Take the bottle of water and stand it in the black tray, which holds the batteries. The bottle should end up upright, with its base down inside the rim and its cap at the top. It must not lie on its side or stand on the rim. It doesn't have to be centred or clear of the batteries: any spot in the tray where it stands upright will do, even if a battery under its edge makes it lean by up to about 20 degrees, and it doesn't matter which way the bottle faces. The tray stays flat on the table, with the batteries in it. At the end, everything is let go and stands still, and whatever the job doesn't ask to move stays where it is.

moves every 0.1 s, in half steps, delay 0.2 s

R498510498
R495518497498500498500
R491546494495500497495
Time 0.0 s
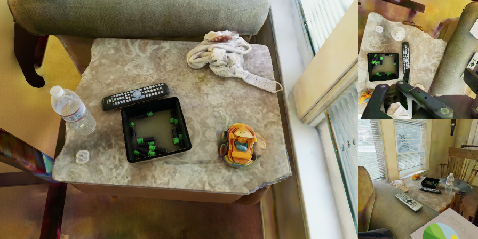C563 R438536328489596525472473592088e329444303

R486570488493500495495
R478606482489500494489
R471634477484498493493
R467660474480498492486
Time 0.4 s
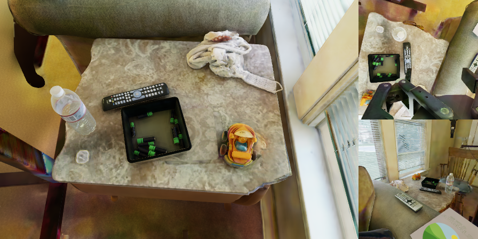C563 R438542327490596524472474593082e330444303

R462676472478496492492
R463684474478496490485
R465688474478498490492
R471678477478500492493
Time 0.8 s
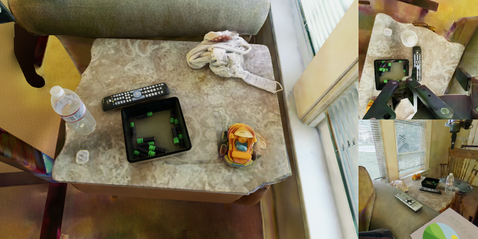C563 R434565324493598516471483594067e334444304

R478668480480500492500
R487642486482500493500
R492620489485500495500
R499586492489502496500
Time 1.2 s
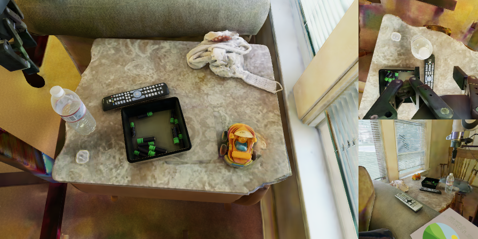C563 R430591321498600506469494595059e347445307

R501560496493502497500
R504532497
R504512499
R506500499
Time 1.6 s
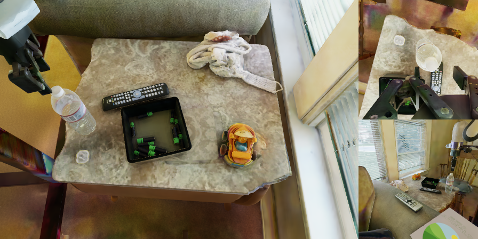C563 R428605320499600500469499595059e361448310

R506496499
R506496499
R506496499
R504498499
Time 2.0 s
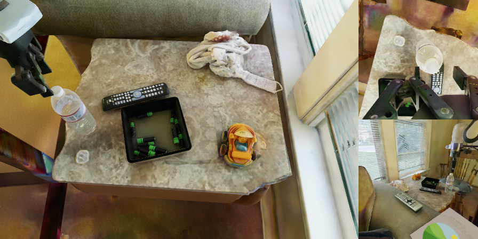C563 R428606320499600500469500595059e363448310

hold
hold
hold
hold
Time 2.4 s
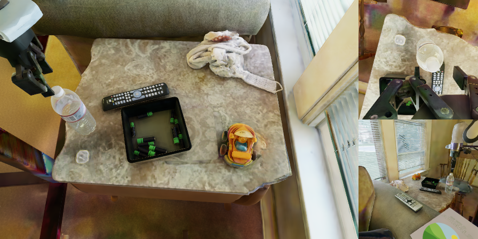C563 R429606320500600500470500595059e363448310

R500516502
R501534504
R499548504
R498558502
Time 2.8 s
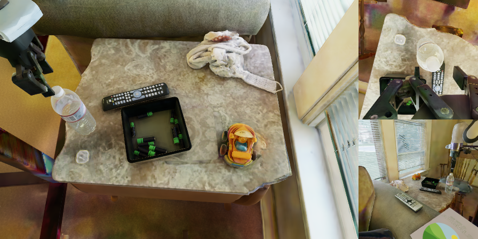C563 R429606320501600500470500595059e364449310

R498548502
R502536502
R504522501
R504512501
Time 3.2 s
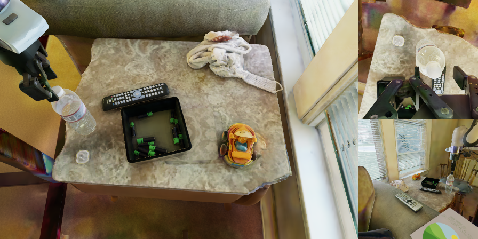C563 R428612320501600500470500595059e370451311

R504506499500500500492
R502504500500500500492
R500504500500500500494
R500506500
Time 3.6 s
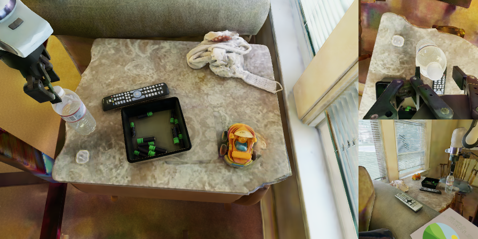C563 R429614320500600500470500595054e372452312

R500504500
hold
hold
hold
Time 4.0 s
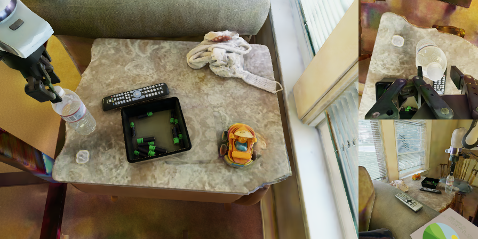C563 R429614320500600500470500595051e372452312

hold
hold
R500500500500500500460
R500500500500500500460
R500500500500500500460
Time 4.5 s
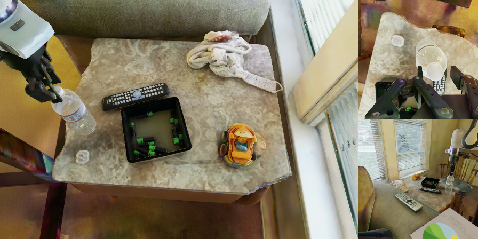C563 R429615320500600500470500595050e373453312

R500500500500500500460
R500500500500500500469
R500500500500500500473
R500500500500500500473
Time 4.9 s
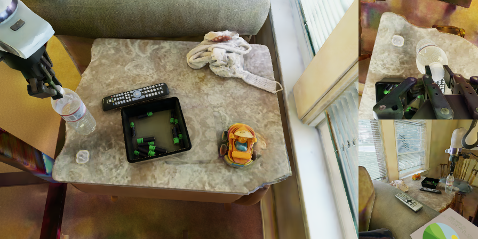C563 R429615320500600500470500595027e372452312

R500500500500500500473
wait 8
R500490500
R498482500
R504454499
R508428499
R540400499
R569380497
R605390497
R629408494
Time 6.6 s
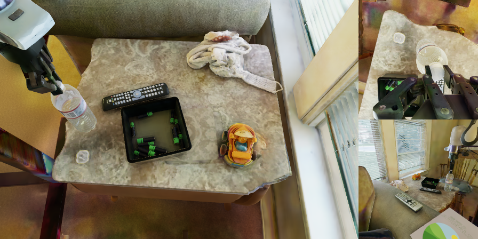C563 R433608320500600500470500595027e369451311

R643440494
R653468492
R655492489499496506490
R657508489499496506490
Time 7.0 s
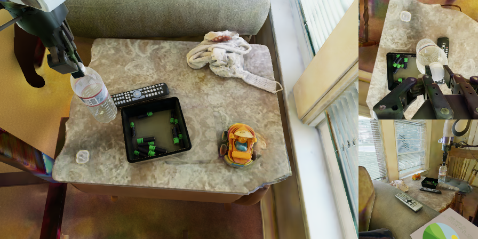C563 R451595321503600500471501596027e366450310

R640518488499498506490
R624522489501498506490
R588522490501496506490
R559520491501496506490
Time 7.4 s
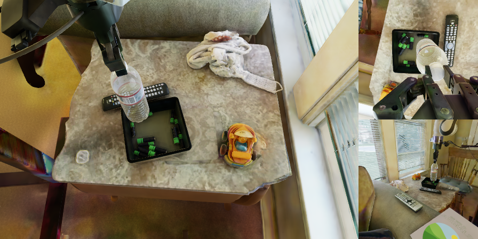C563 R472595320503600499471502596027e378456312

R531512490501496506490
R515502491501496506490
R504494491
R502488491
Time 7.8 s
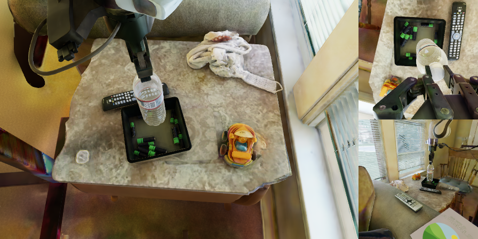C563 R481599320502600499471502596027e387462313

R500486492
R498488490
R499490492
R497492496
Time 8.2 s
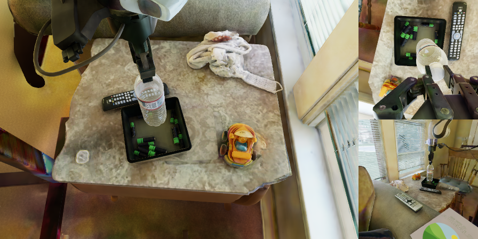C563 R482599320501600499470501596027e388462313

R496494501
R497496505
R497496505
R496496503
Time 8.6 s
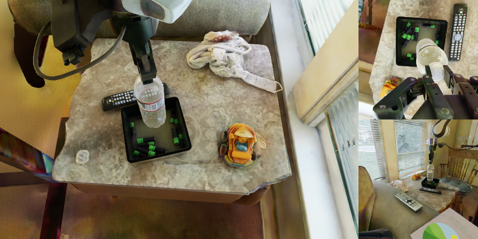C563 R482598319500600499470501595027e388462312

R498496500
R498496498
R498498498
hold
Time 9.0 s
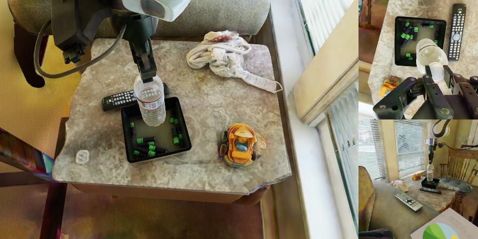C563 R482598319500600500469500595027e388462312

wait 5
R502526502
R509544502
R513550504
R517560503
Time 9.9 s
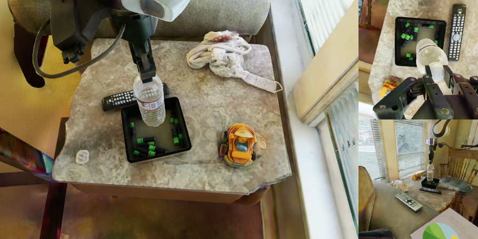C563 R482598319499600500469500595027e388462312

R521560502
R525556501
R525548501
R527538503
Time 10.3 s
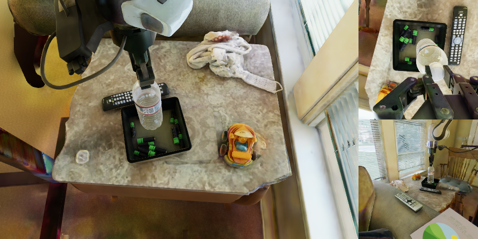C563 R480604319498600500469500595027e390465312

R527534503
R527532503
R525534501
R525530501
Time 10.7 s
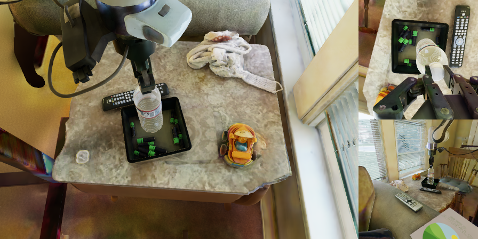C563 R480608319498600500470500595027e392467313

R523528502
R520526500
R521522502
R521520502
